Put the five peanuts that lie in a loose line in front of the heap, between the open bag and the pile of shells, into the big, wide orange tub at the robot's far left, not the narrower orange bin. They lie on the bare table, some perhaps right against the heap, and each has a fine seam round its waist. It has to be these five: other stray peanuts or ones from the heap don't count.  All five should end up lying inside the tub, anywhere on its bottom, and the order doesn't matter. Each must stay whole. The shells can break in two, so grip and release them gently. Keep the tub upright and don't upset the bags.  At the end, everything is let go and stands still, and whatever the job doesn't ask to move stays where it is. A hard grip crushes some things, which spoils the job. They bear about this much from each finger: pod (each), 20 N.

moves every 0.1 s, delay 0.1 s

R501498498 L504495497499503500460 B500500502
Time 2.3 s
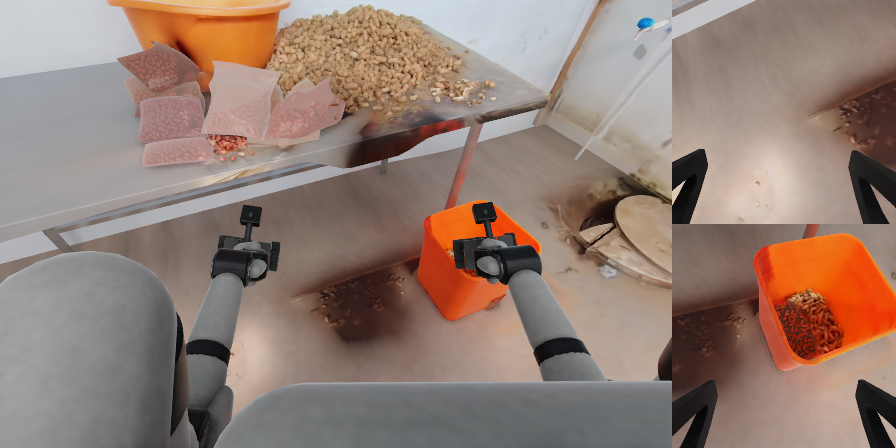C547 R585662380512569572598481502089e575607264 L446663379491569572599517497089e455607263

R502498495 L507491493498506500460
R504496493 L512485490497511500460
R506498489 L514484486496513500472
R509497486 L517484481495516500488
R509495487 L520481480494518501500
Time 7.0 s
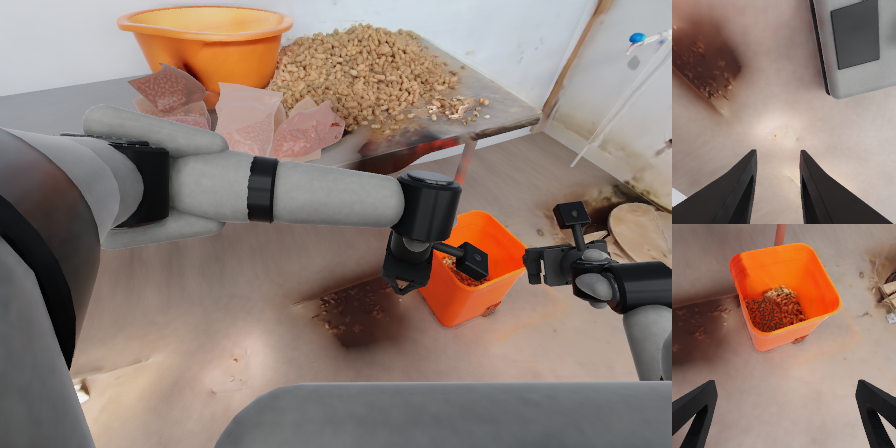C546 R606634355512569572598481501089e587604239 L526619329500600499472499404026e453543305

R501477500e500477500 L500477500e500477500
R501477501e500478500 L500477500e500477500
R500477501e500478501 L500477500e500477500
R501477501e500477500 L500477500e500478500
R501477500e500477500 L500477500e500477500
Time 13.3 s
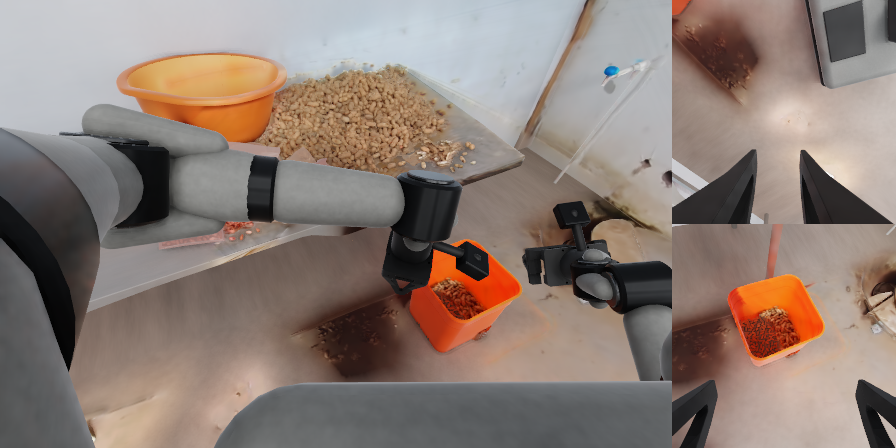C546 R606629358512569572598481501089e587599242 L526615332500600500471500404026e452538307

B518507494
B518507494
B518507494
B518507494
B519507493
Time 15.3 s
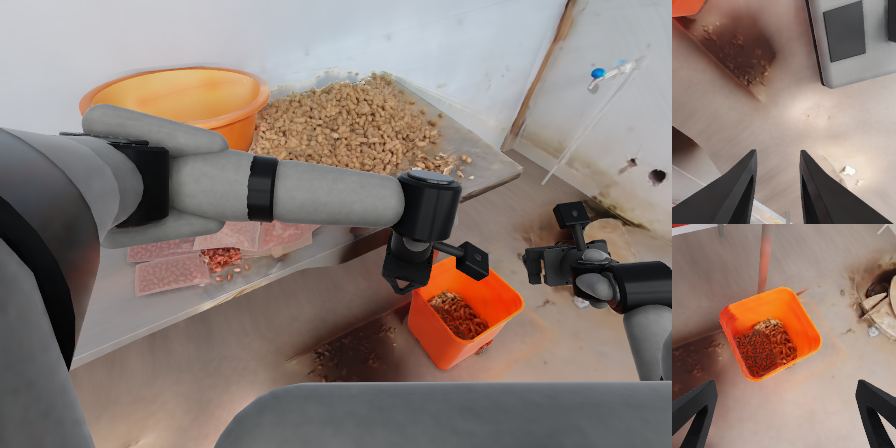C546 R610632356513569572598481501089e590602240 L530618331500600500471500404026e456542307

B518507493
B518507494
B518507494
B518507494
B518507494
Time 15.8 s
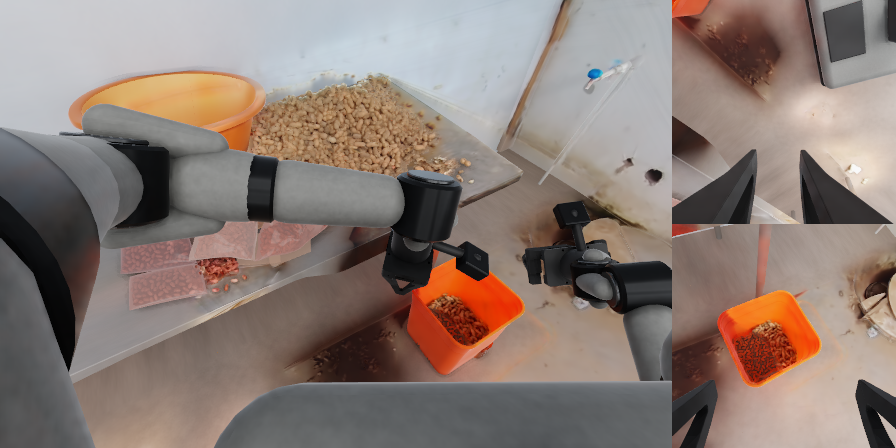C546 R604636359512569572598481502089e585606243 L524622333500600500472500404026e451546308

B518507494
B518507494
B518507494
B518507494
B518506494
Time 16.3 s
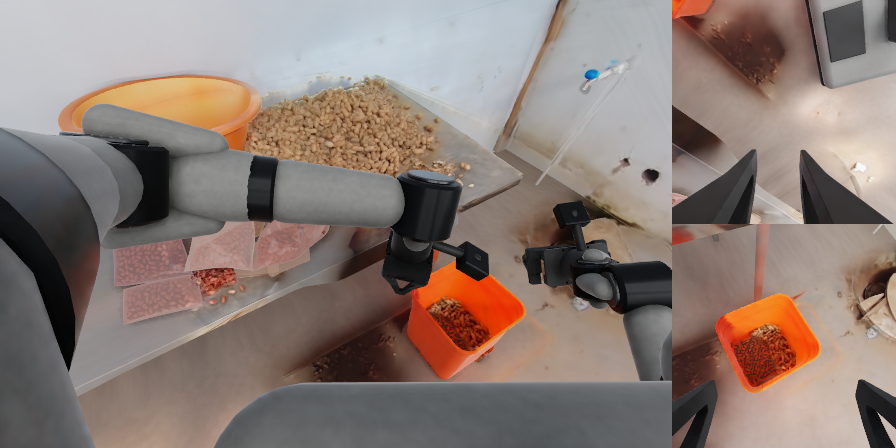C546 R605634356512569572598481501089e587604240 L526620330500600500472500404026e452544305

B519506494
B519506494
B518507494
B518507494
B518507494
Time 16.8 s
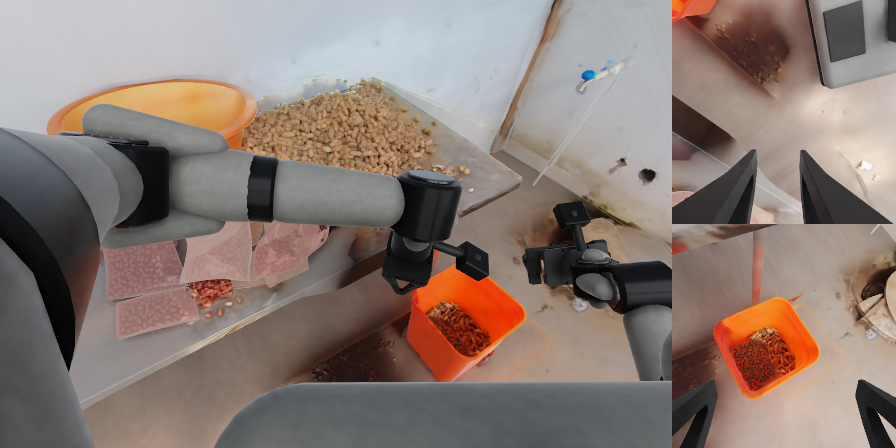C546 R605631353512569572598481501089e586601237 L525617327500600500471500404026e452540303

B518507494
B518507494
B518507494
B518507494
B518507493
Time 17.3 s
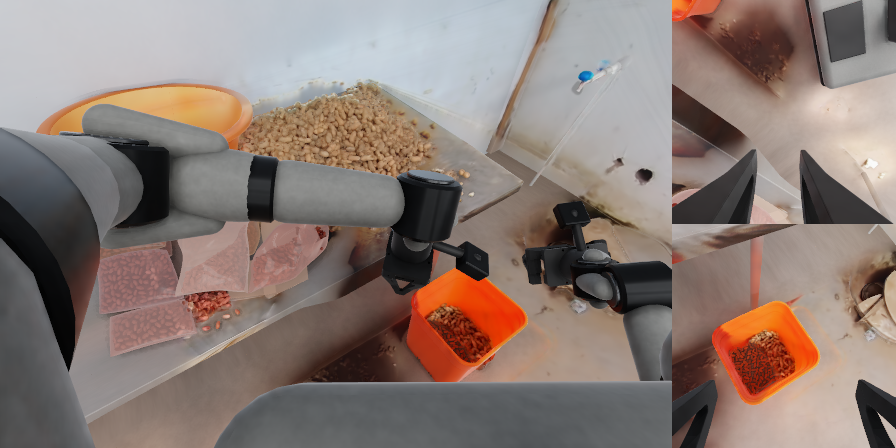C546 R607633355513569572598481501089e588603239 L527619329500600500471500404026e454542305

B518507493
B518507494
B518507494
B518507494
B518507494
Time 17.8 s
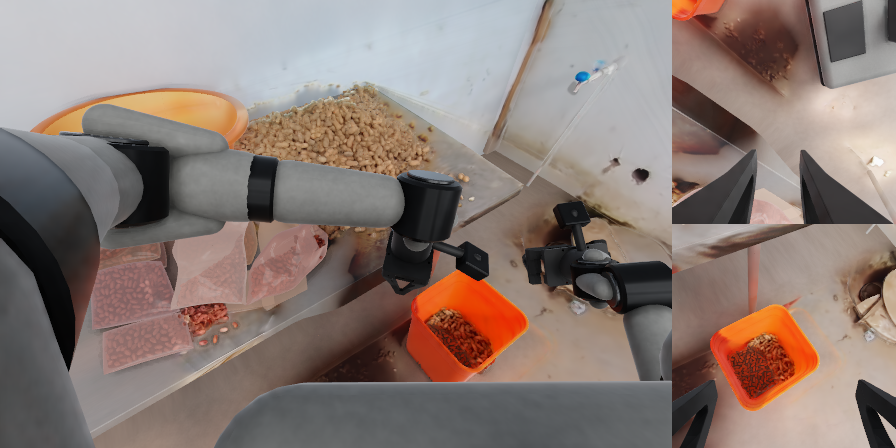C547 R606637356512569572598481502089e588607240 L526622329500600500472500404026e453546304

B518507494
B518507494
B518507494
B518507494
B518507494
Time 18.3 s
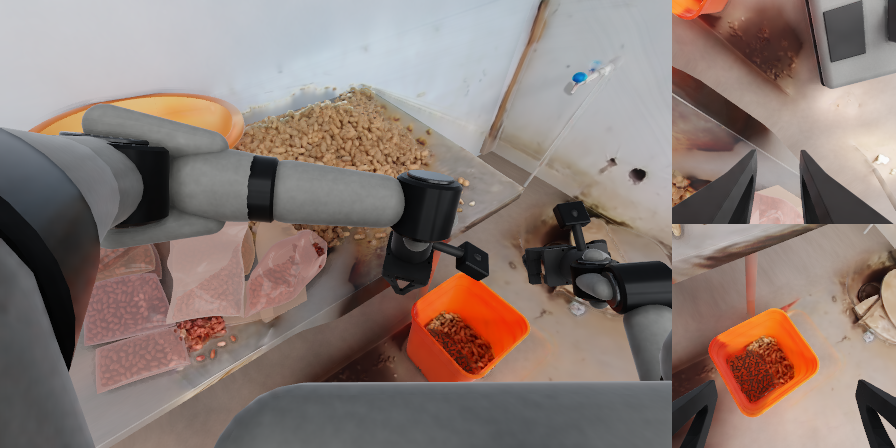C546 R607631356513569572598481500089e587601240 L527617331500600500471500404026e453540307

B519507494
B518506494
B518506494
B518507494
B518507494
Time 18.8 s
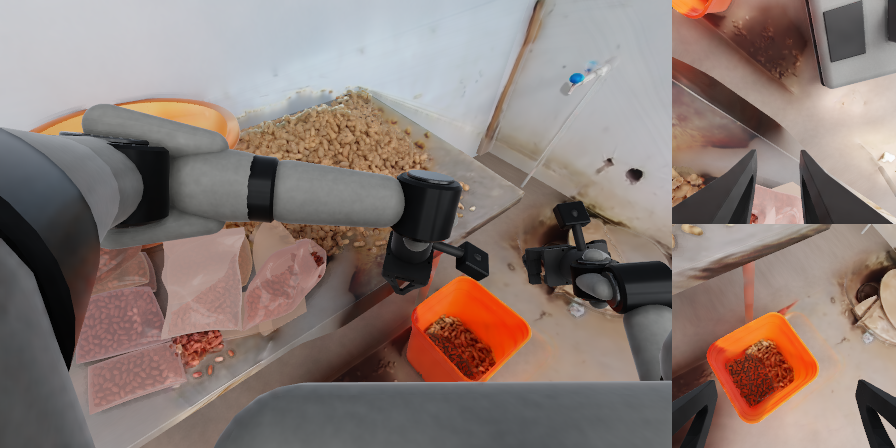C546 R603632358513569572598481500089e583602242 L523618332500600500471500404026e449542309

B518507494
B518507494
B518507493
B518507494
B518507494
